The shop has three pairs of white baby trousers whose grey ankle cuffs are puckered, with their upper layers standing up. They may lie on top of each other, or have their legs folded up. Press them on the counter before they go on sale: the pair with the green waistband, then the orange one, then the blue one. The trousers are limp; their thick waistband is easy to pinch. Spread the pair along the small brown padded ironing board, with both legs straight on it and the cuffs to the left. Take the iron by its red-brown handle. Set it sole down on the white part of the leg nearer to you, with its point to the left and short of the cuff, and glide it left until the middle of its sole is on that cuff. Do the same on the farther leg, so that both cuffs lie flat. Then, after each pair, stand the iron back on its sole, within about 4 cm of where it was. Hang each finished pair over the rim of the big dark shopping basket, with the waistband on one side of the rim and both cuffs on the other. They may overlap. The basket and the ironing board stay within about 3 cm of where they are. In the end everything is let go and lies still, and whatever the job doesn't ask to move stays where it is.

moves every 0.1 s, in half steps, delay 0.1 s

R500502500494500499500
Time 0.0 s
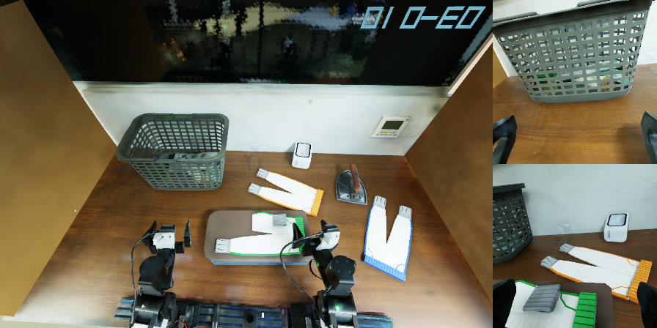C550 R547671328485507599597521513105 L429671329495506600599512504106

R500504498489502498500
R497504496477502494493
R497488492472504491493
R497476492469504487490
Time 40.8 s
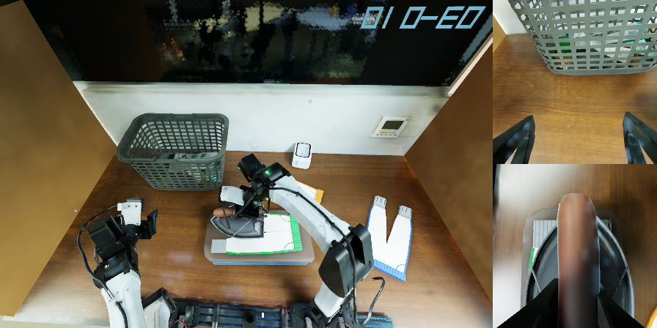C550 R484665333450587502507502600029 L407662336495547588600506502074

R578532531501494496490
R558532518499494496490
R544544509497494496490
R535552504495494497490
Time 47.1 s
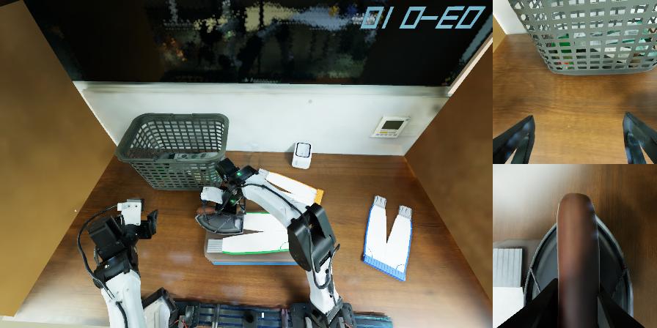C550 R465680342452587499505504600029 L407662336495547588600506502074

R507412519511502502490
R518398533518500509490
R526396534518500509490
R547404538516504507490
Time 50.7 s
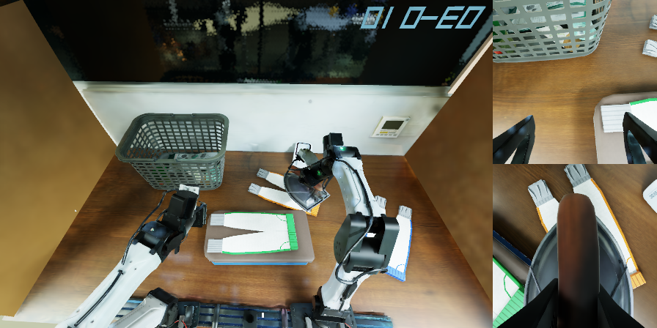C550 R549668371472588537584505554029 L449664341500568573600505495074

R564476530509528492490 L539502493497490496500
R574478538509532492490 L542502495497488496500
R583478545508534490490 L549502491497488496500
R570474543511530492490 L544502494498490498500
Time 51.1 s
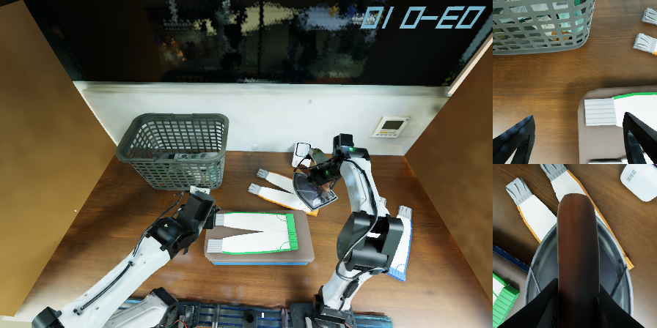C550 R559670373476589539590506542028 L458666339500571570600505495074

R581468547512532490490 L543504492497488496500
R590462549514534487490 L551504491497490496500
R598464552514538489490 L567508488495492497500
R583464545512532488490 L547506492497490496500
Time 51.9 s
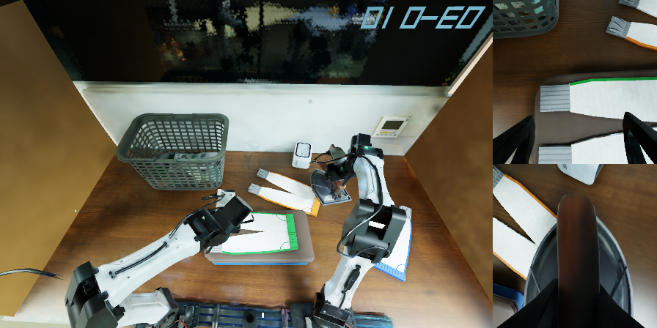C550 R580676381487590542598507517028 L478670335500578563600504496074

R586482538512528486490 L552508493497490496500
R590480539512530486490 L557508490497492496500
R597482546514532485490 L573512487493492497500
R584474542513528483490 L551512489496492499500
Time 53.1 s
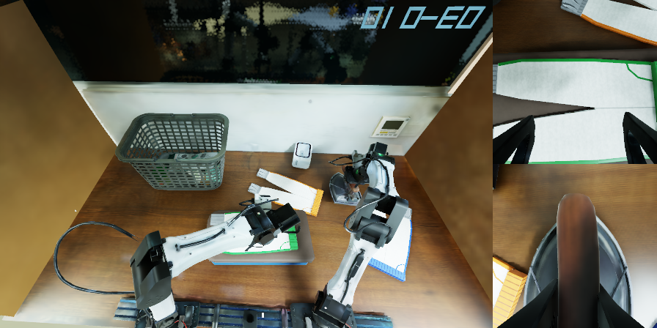C550 R608694389499591542599507487028 L506675330500585553600501498074

R560452530513518480490 L529512489
R556448529513518480490 L525510492
R555446527513518480490 L521510492
R555446527513518480490 L519510491496498501500
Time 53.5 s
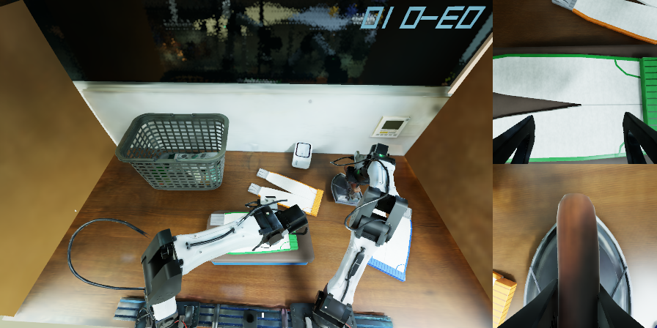C550 R611696390501591542598507483028 L511676329500586552600501499074

R557446527513516480490 L519510491
R557444527513516480490 L519510491
R553442523513514480490 L513510494
R547440522513514480490 L507510493
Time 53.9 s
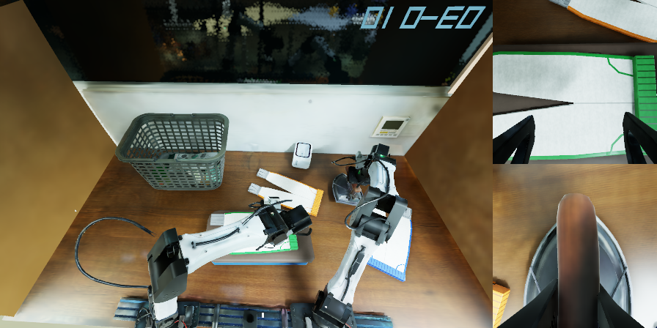C550 R614698391501591542598507481028 L513677328500586551600500499074

R542436521513512480490 L503508495
R540436521513512480490 L503506495
R538436522513512480490 L503506495
R538436522513512480490 L503506495
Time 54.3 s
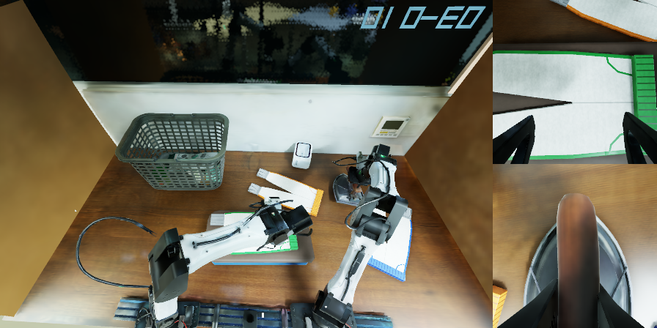C550 R615698391502591542598507480028 L514677328500586550600500500074

R536440520511510480490 L503506495
R529450515509508482490 L502504498
R517466507504504489490
R506482499501502494490
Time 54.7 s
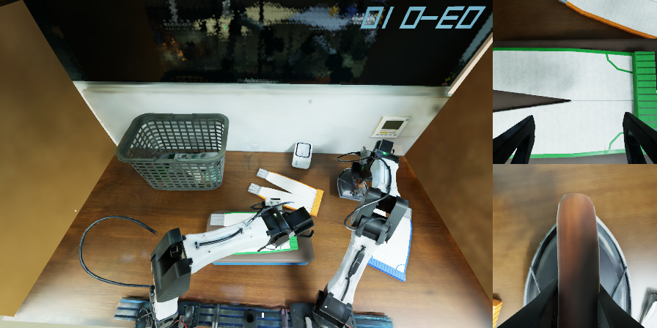C550 R619692394510588546597501476028 L514678327499587550600501500074

R500488498
R500490498
R498490498
R498490498
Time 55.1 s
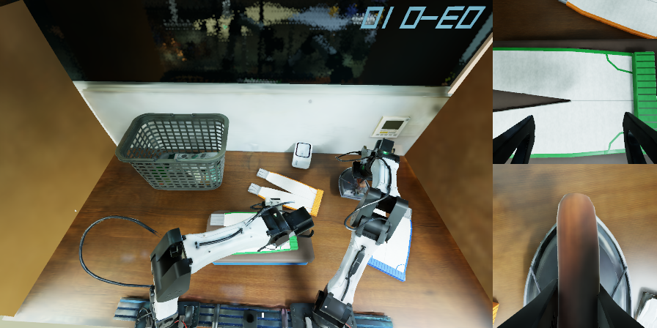C550 R620692394512588545597500475028 L514678327499587550600501500074

R498490500
R498490500
R498490500
R498490500
R498490500
R500492500
R500492500
R502510500 L524506496496500499500
R502524500 L545510490494502499500
R502538500 L556514486491500497500
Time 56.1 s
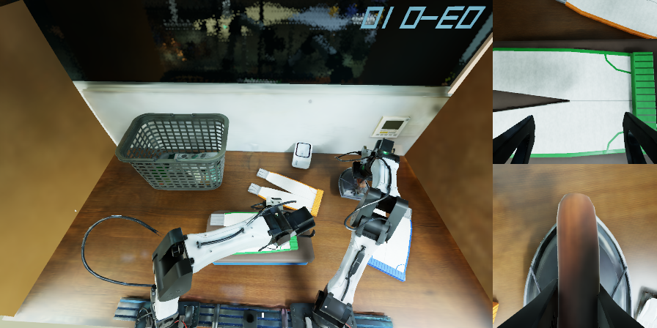C550 R620691394512588546597500475028 L516678327499587550600501500074

R497550492 L550516483489500498500
R493556483492500503490 L540512487491498495500
R491556483492500503490 L532508488491498495500
R494548487494500503490 L527508489493498495500
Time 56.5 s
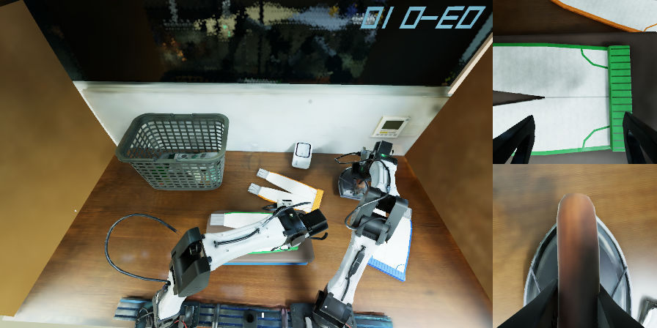C550 R621695395513587548597499475028 L524680326499588548600501499074

R494542489494500503490 L523508490493498495500
R494540489 L521508490493500497500
R494544489494500503490 L521508490491500497500
R494548487492500503490 L519508491491500497500
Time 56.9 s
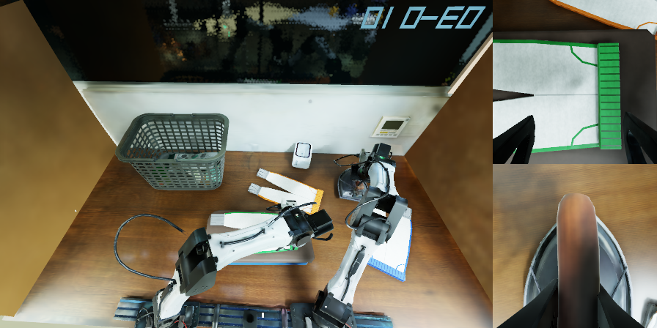C550 R621697396514587548597499475029 L527680326500589546600501500074

R493548485493500505490 L515508491493500497500
R493546485492500503490 L512508490493500497500
R494546487492500503490 L508506490493500497500
R491544485493500505490 L505506493
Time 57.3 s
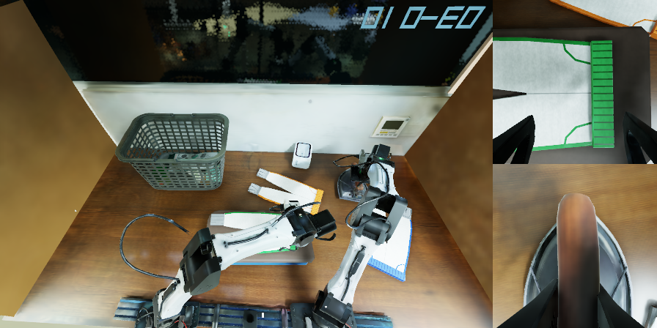C550 R621698396514587548597498475029 L530681325500589545600500499074

R493540485493500505490 L503506493
R493540485493500505490 L503506495
R492540487493500505490 L503506495
R494540487493500505490 L501504496
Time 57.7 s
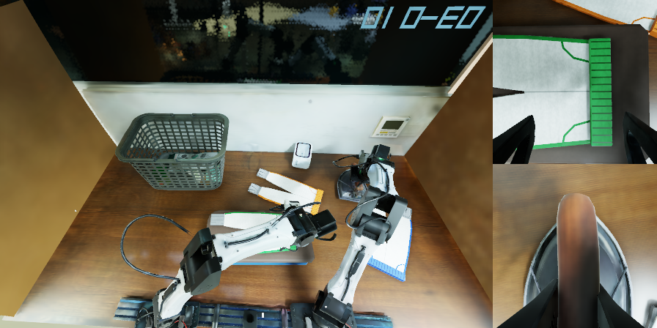C550 R621699395514587548597498475029 L530681325501590544600500499074

R494536487492500503490
R494526491
R494526489494500503490
R494524489494500503490
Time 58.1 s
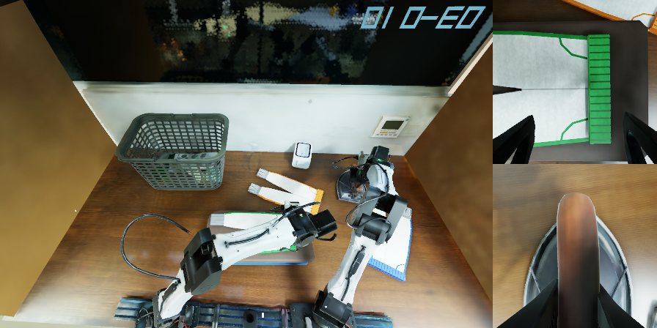C550 R621700395514587548597499475029 L530681324501590543600499499074

R494524489494500503490
R494522489492500503490
R494522491492500503490
R496520490494500503490
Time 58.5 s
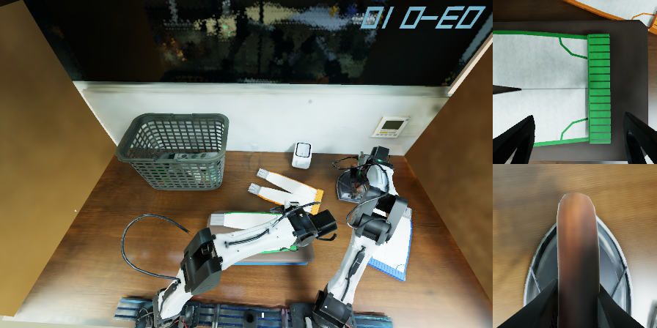C550 R621700395513586549597499474029 L530681324501590543600499499074

R496520490494500503490
R496520490494500503490
R496520490494500503490
R497518492494500503490
R497518492
R497518492
R497516496
R497514496
R497514496
R499514496
R499514496
R499512496
R499512496
R500512498
R500512498
R500512498
R500510498
R500510498
R500510498
R500510498
R500510498
R500510498
R500510498
R500508498
R500508498
R498508500
R498508498498500500540
R500508498498500500540
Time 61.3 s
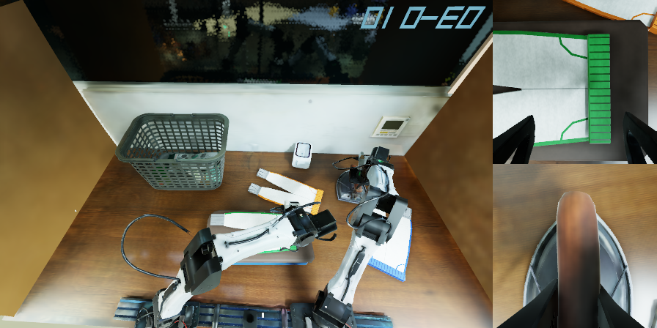C550 R621701394513587548597500475033 L530681324501590543600499499074

R500508500498500500539
R500506502500502502510
R501504504
R500504502
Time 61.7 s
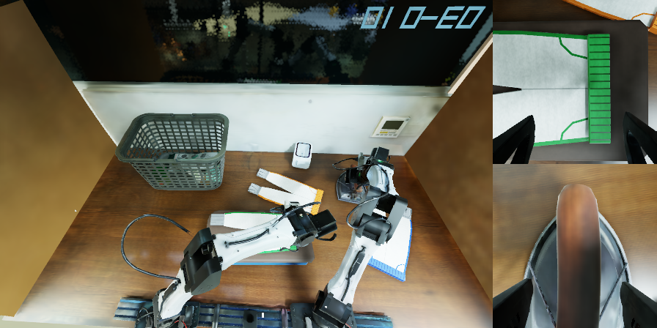C550 R621701394513588547597498476075 L530681324501590543600499499074

R500504502
R500504502
R499484494 L509512505
R496464487 L517522507
R494436479 L526534510
R496404476506500497500 L537542512
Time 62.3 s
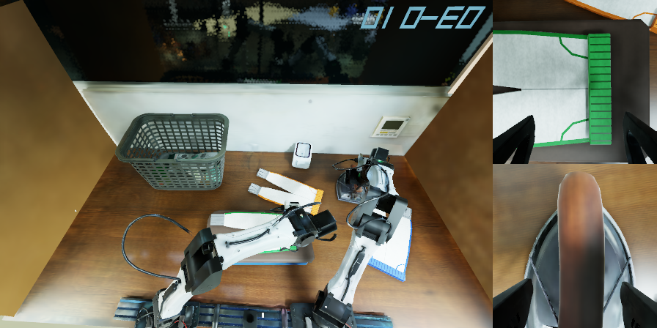C550 R619702392511589543597500475075 L530683324500591542600500499074

R500378478511500494500 L543538515
R506388489515500493500 L537520512
R508398490513500494500 L528510511503498493500
R508414488511500494500 L524504510503498493500
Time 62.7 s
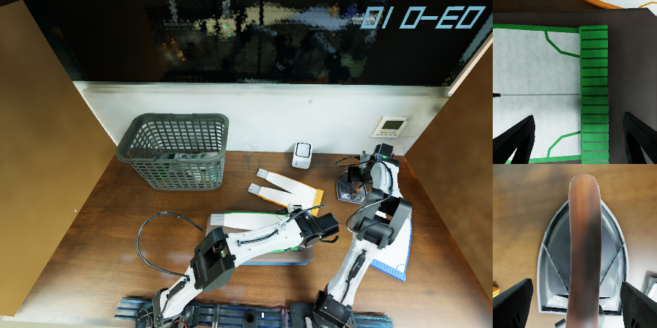C550 R618693388511590542597500475075 L533689325498591542600503499074

R509416492511500494500 L522504510503498493500
R510420498513500494500 L520514511
R513428504515500493500 L518520513
R513438506513500494500 L514526512
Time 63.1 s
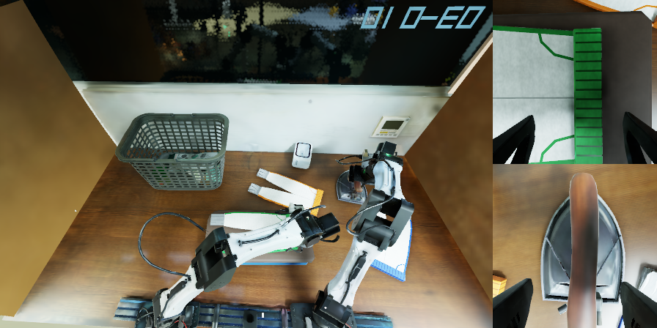C550 R617689386510590541597501474075 L535690326500590543600500500074

R511442504513500494500 L508532509
R511442506513498494500 L501532508
R511444504513498494500 L499534508
R509448505511498494500 L500534510
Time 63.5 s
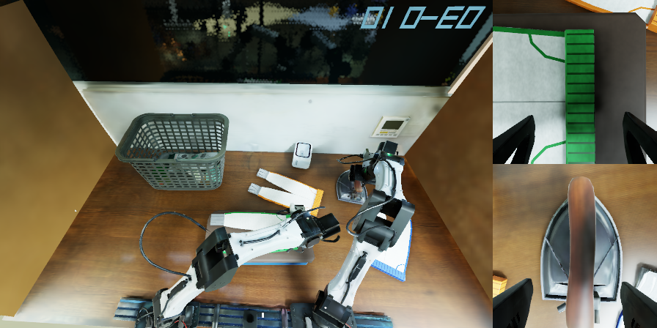C550 R618687386511590543597500474075 L537692327502590543600498500074

R505464505508498497500 L500534512
R501484504 L500532510
R498504498 L499526508
R498510498 L499522506
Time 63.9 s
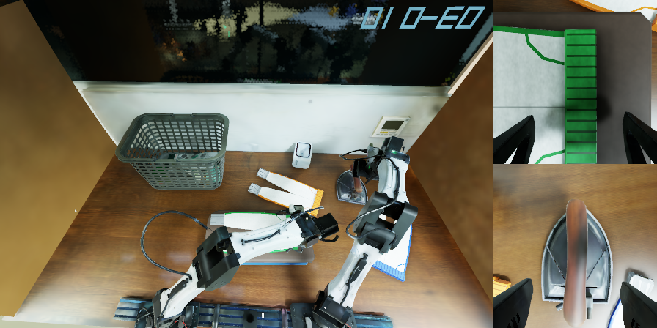C550 R619681387513587547597499475075 L537694328501590543600498501074

R500508498 L501520506
R500508498 L501518506
R500508498 L501518506
R500508500 L501516504
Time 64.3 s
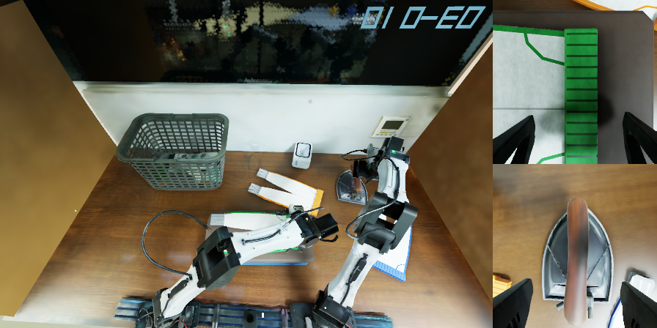C550 R619681387513587547597499475075 L537695328501590543600498501074

R500508500 L500510502
R500506500 L500510502
R500506500 L500510502
R500506500 L500510500
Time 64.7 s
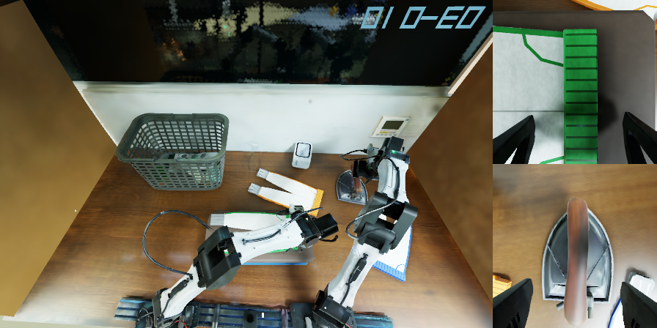C550 R619681387513587547597499475075 L537695328501590544600499500074

R500506500 L500510500
R500506500 L500510500
R500506500 L500510500
R500506500 L500508500
R500506500 L500508500
R500506500 L500508500
R500506500 L500508500
R500506500 L500508500
R500506500 L500508500498500502460
R500506500 L500508500498500502460
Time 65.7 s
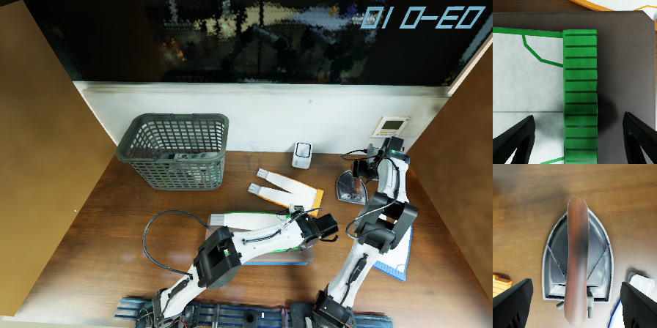C550 R619681387513587547597499475075 L536695329500590544600500500063

R500506500 L503508495496500499460
R500506500 L506508489494502499466
R500504500 L500508488494502501474
R500504500 L502508486494502501475
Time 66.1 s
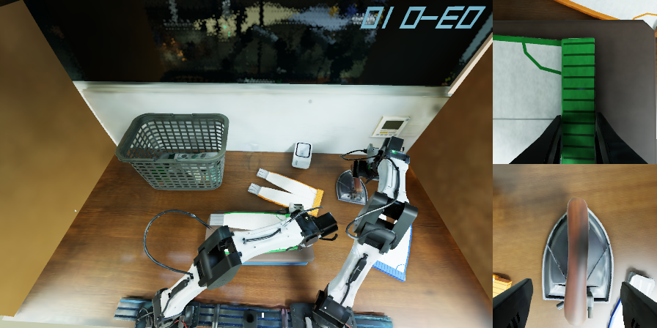C550 R619681387513587547597499475075 L537695330500589546600499501027

R500504500 L500506488494502501475
L500498488
L498488488
L482462489497508505490
